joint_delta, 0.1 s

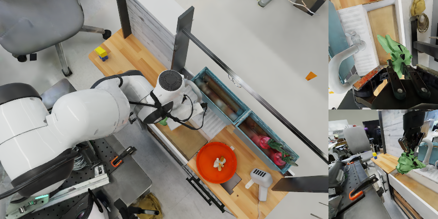R joints -20 33 10 -118 -15 151 -82, 578 -97 287, 1 -2 -100, -99 11 -1, 23. Camera 395 -288 1368, 15 19 -97, 78 -63 0

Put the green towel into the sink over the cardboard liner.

R450579510555475515382477
